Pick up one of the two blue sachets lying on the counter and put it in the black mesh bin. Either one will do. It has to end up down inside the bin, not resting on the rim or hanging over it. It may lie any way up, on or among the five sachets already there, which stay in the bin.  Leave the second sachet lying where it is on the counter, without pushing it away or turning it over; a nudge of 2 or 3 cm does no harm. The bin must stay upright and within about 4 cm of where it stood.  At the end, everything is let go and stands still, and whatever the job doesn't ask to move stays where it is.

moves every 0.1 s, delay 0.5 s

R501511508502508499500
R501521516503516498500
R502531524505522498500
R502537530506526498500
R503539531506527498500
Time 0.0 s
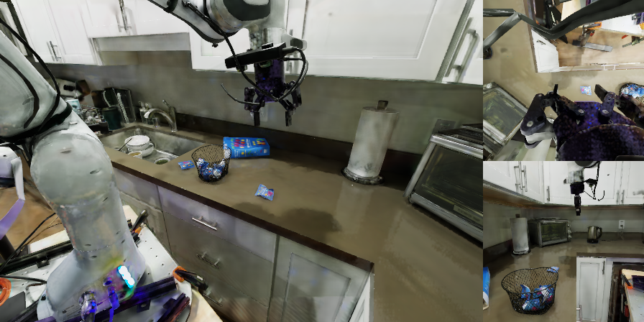C527 R524549381510598483418518555088e415468330

R503539531507528498500
R503538530507528498500
R503538529507529498500
R503538528506529498500
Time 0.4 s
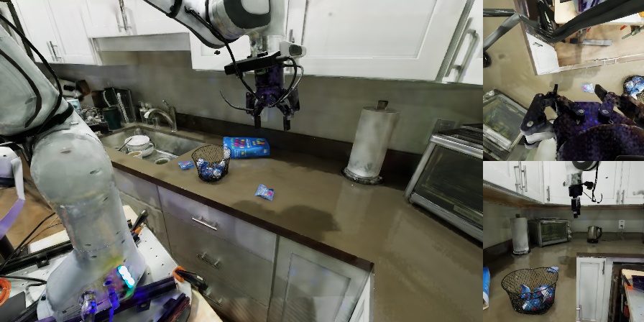C527 R524553384509598483427518566088e417468332

R503538527506529498500
R504538527506529499500
R504539526506529499500
R504539526506529499500
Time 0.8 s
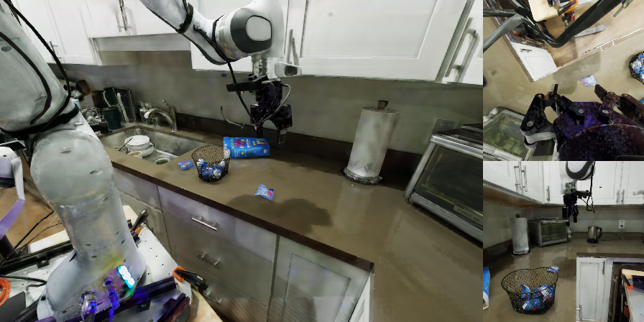C527 R524564393507599486447515583088e423468337

R504539526505529499500
R503539525505529500500
R503539525505530500500
R504539525506530501500
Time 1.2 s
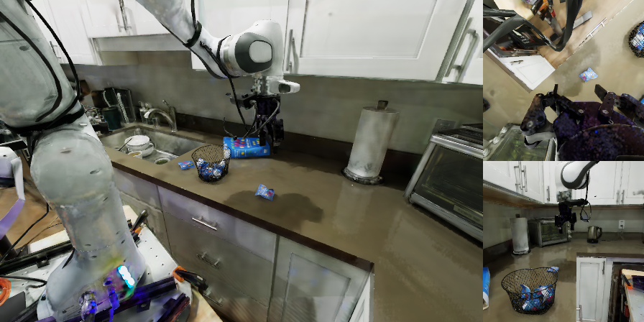C527 R525575401506599490472512595088e429468343

R505539526505530501500
R505540526505529501500
R505540526505529501500
R505538525505528501500
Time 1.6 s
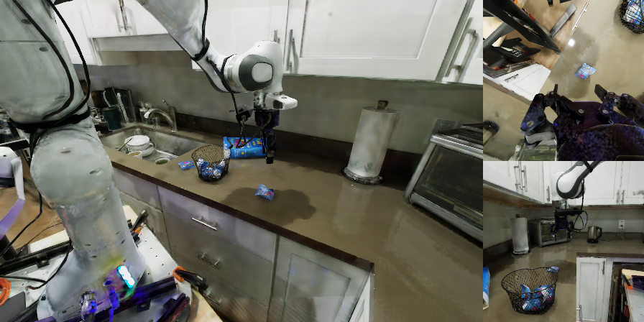C527 R525586408504600492499508600088e435469349

R505535523504525501500
R505529520503522501500
R505524516503515501500
R504520513502510501500
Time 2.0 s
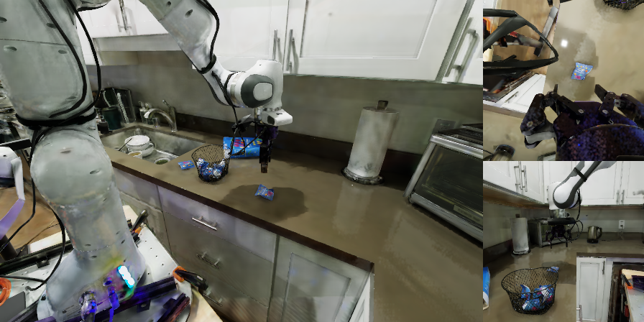C527 R526598414502600496527504596088e442472355

R504516511502506501500
R503513510502504501500
R503512510502504500500
R502511509501503500500
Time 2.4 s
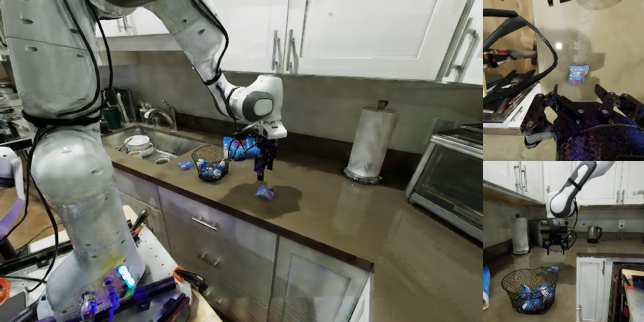C527 R526608418501600498548501588088e448475360

R502511509501503500500
R502511508501503501500
R502508507
R503505507
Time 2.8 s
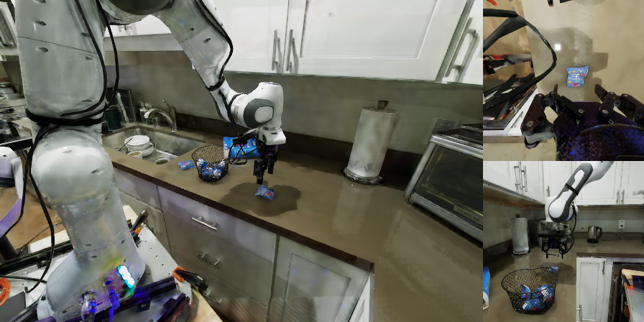C527 R526613420500600499552501585088e451477363

R503503507
R502501506
R502501506
R501501505
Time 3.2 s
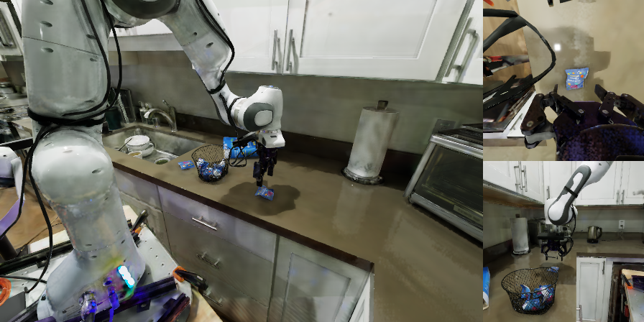C527 R526616421500600499553501585088e452478364

R501501505
R501501504
R501501502
hold
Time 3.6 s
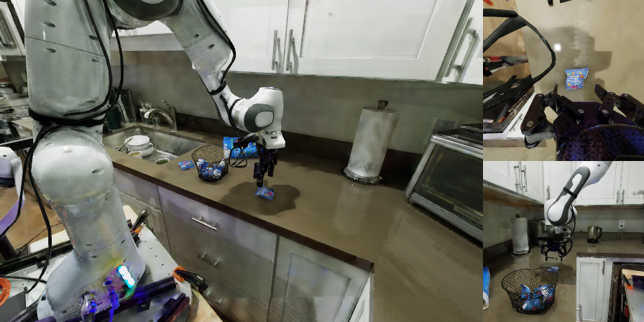C527 R527616421500600499554501584088e453478365

hold
hold
hold
R501510500
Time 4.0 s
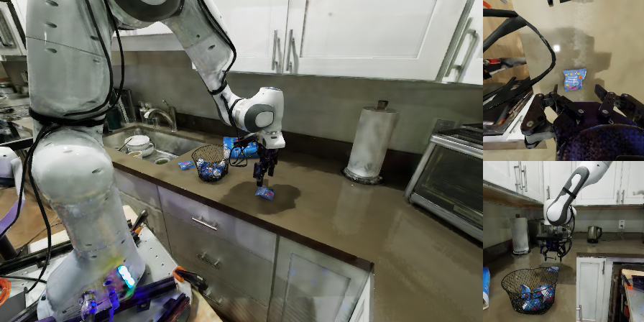C527 R527617422499600500555501583088e453479365

R501519501
R501525502
R501523502
R501521501
R502516501
R501513501
R501510501
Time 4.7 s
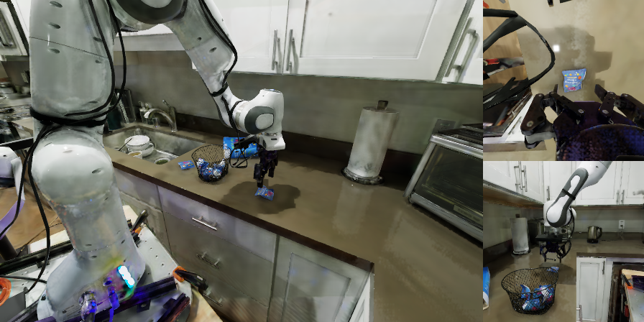C527 R527619423500600500555500583088e454480366

R501509501
R501509501
R501508500
R500507500
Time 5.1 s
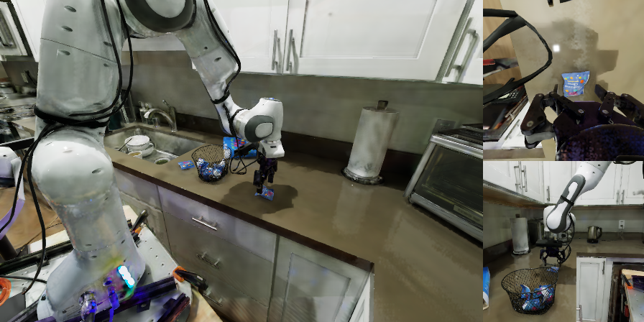C527 R527626423499600500555501583088e458483369

R500506500
R500504500
R500503500
R500502500
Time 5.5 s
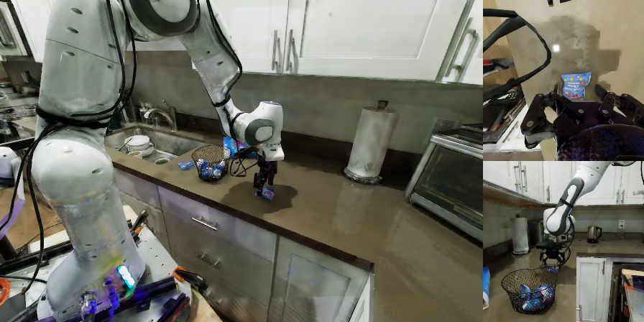C527 R527628423499600500555500583088e459484370

hold
R500501500500499500460
R500501500500499500460
R500501500500499500460
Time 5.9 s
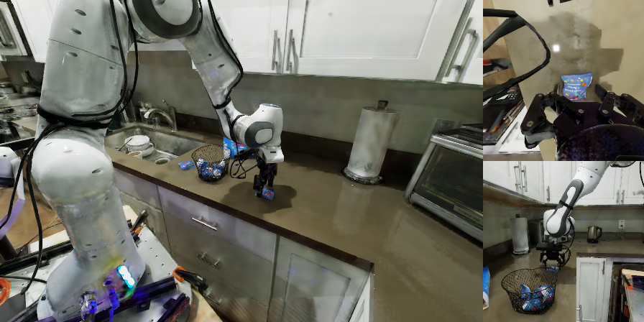C527 R527630423499600500555501583088e460485371

R500500500500499500460
R501500500500499500460
R499501498500499500460
R499502497500499500460
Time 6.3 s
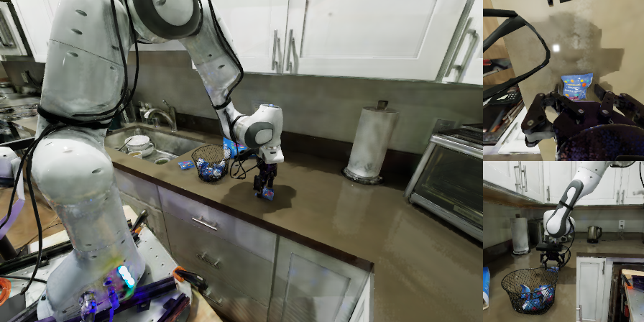C527 R527630423499600500555500583075e460485371

R499502497500499500460
R499502497
R499502497
R499502498
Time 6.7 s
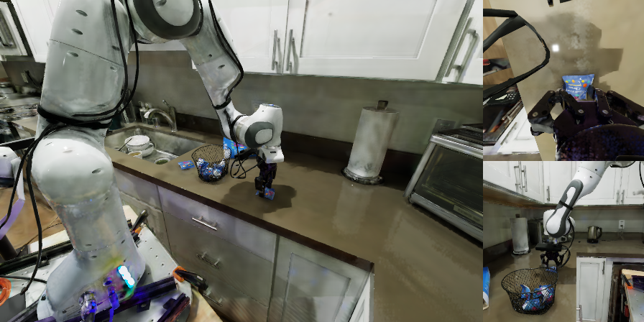C527 R528630424500600500555500583055e460485371

R499502498
R498502498
R498502498
R498502498
R498502498
R498502498
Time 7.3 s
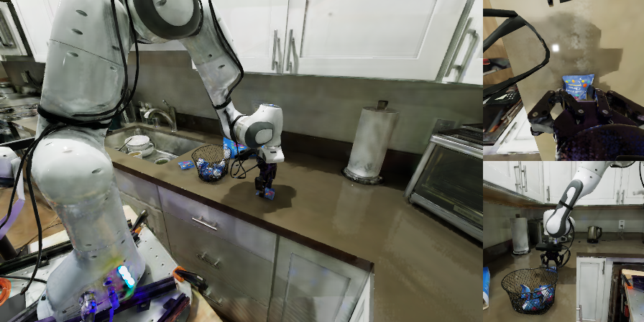C527 R528630424500600500555500584055e459484371

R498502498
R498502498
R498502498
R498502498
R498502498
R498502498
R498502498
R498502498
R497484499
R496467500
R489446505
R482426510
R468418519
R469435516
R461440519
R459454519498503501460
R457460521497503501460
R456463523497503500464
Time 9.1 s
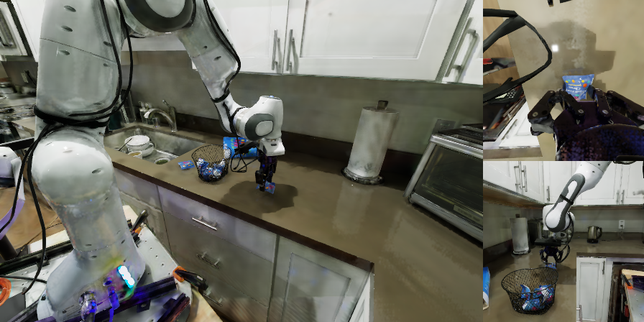C527 R527621426500600501554499584055e456481368

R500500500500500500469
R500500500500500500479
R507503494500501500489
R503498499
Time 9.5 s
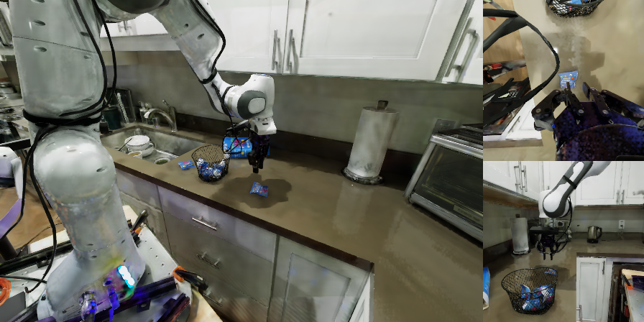C527 R519606433500600502552498585034e447476363

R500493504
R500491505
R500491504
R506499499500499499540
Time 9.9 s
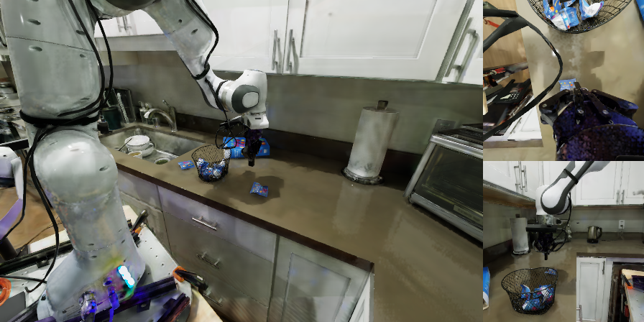C527 R514605436499600502552499586001e444475363

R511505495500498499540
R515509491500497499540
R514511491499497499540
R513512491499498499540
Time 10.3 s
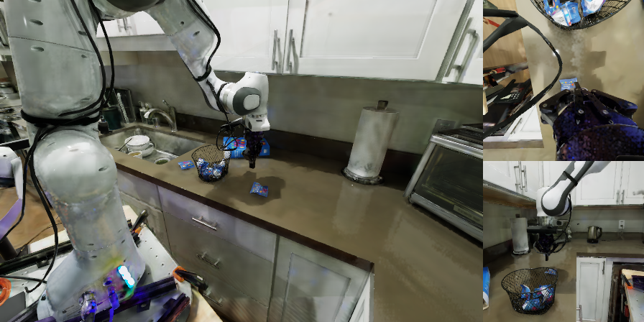C527 R514606435499600501552499585000e445475363

R512511493499498499540
R511509493499498499540
R511507494499498499539
R511506494499498499530
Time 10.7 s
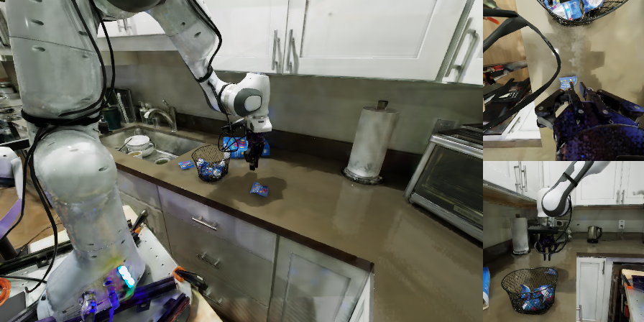C527 R516607434499600502550499586026e446475363

R511506494499499499520
R511506494499499499511
R510505496
R508503497
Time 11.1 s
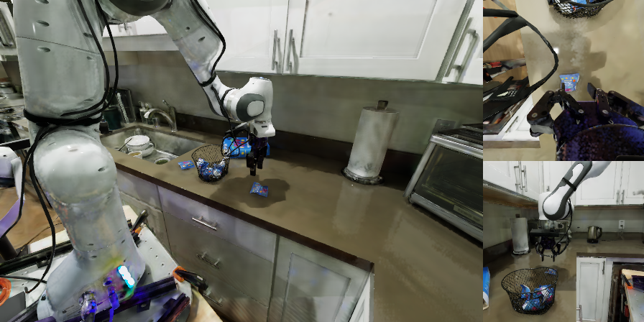C527 R519610432499600501549499587063e448477365

R507501499
R506500500
R506499500
R506499500
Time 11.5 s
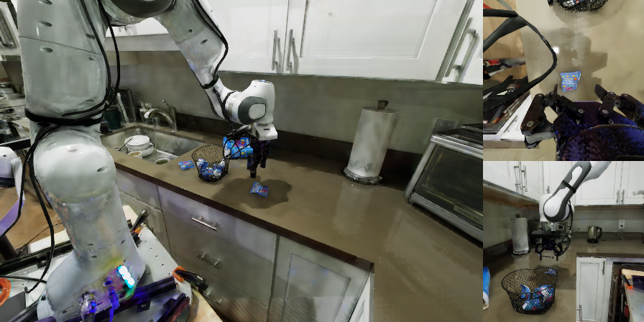C527 R520612430500600501548499588088e449477365

R505499500
R505499500
R504500500
R502500500
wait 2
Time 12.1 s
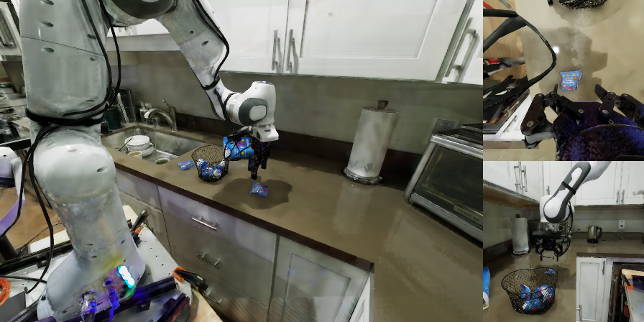C527 R521613430500600501548499588088e450477365

hold
hold
R499512497
R500522496
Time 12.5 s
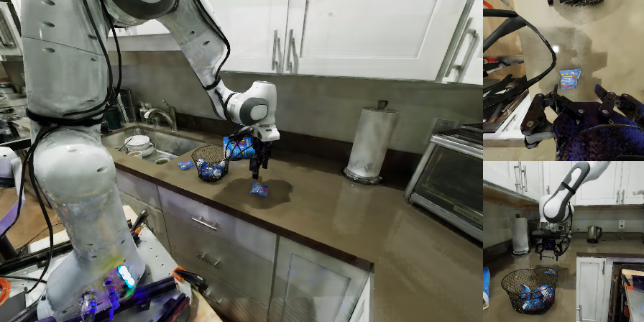C527 R522613430500600501548499588088e450478366

R501530495
R502527496
R501525498
R501520499
R501516500
R501513500
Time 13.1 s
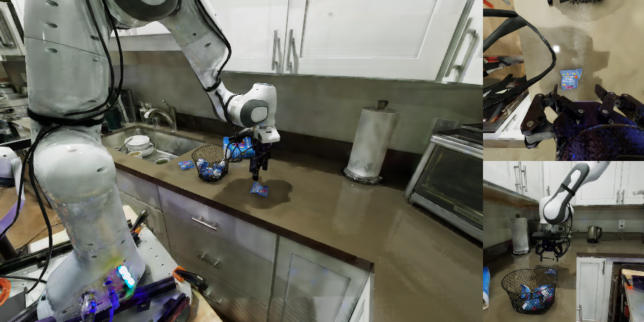C527 R522615429500600500547500588088e451479367

R501511500
R501511500
R501509500
R501508501
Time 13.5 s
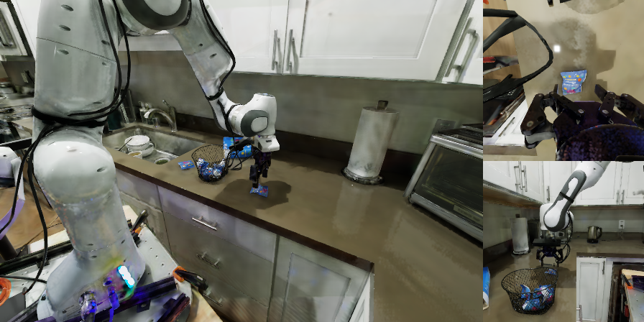C527 R523623428500600499548501588088e455481370

R501507501
R501505501
R501504501
R501503501
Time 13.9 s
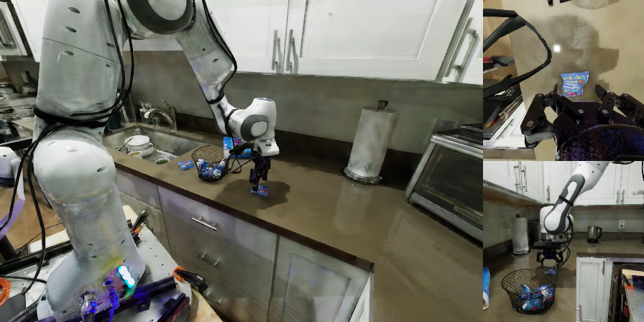C527 R523626428500600499548501588088e456483371

R501502501
R501501501
hold
hold
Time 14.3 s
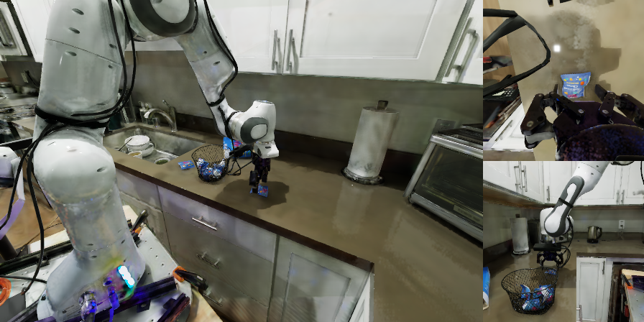C527 R523628428500600499548501588088e457484372

hold
hold
hold
hold
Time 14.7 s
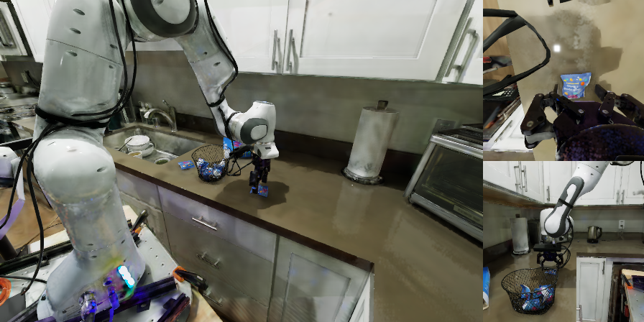C527 R523629428500600499548501588088e457484372

hold
hold
hold
R498500500
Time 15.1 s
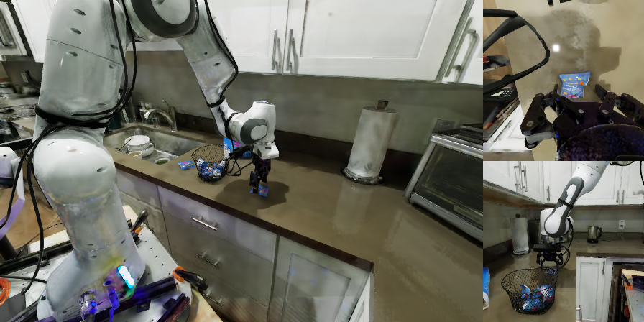C527 R523629429501600500548500588088e457484372

R498500500
R497502498
R497504496
R497505496
R498504497
R499503498
R500502499500499500460
R500501500500499500460
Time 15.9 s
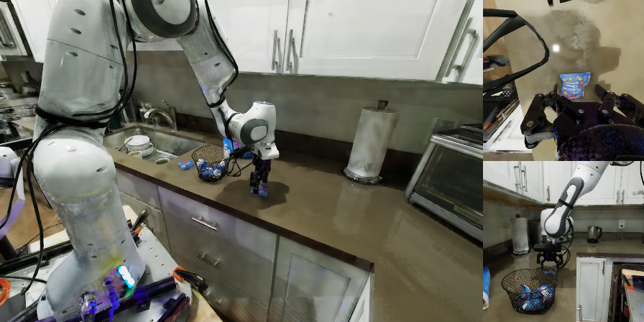C527 R523629428500600500548500588088e457484372

R500501500500500500460
R500500500500500500460
R500500500500500500460
R499499500500500500460
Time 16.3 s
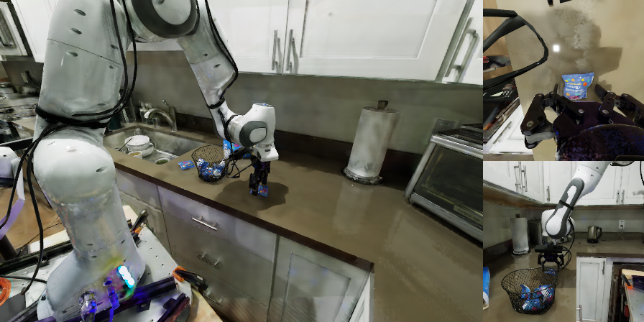C527 R522630427500600500547500588085e458484372

R498499500500500500460
R498499499500500500460
R498499499500500500460
hold
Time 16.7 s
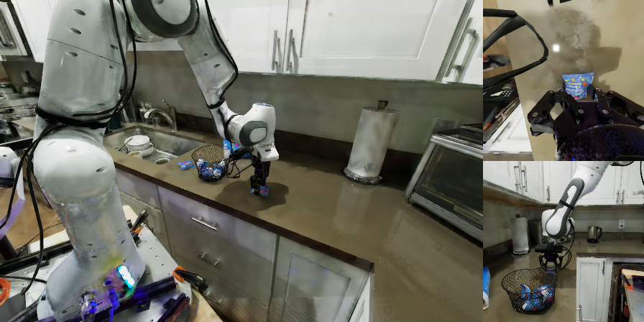C527 R523630427501600500547499588054e458484372

hold
hold
hold
hold
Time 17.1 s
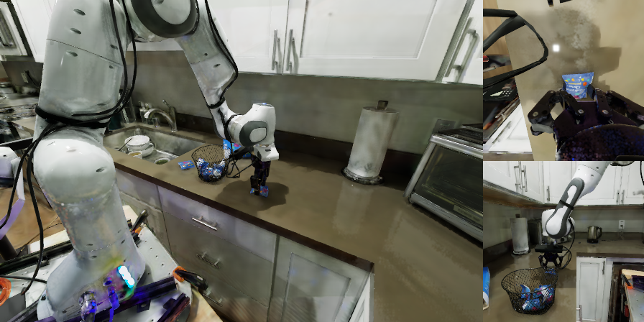C527 R523630427501600500547499588054e457484372

hold
hold
hold
hold
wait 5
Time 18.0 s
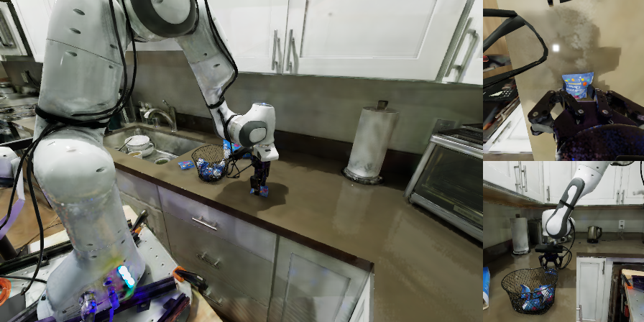C527 R523630427501600501547499588054e457484372

R499481502
R498462503
R490441509
R482426512
R469424521
R459428526
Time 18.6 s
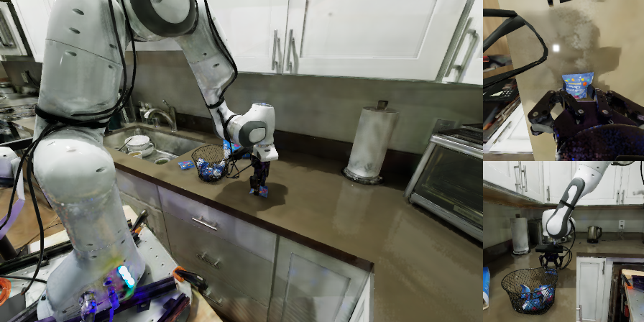C527 R522630427501600501547499588054e457483371

R455446528
R456461526498503500490
R460473524498503500490
R472483516497503500490
